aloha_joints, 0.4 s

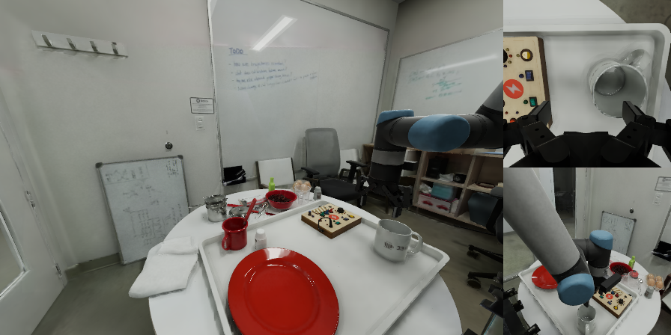R joints -215 -65 128 -154 -90 57, 451 -148 140, 0 0 -100, -100 3 0, 85. Camera 225 436 416, 85 -46 -25, -48 -88 -3
[-3.747, -1.128, 2.239, -2.679, -1.569, 0.993, 1.00]

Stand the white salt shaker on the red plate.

[-3.643, -1.083, 2.160, -2.647, -1.569, 1.253, 1.00]
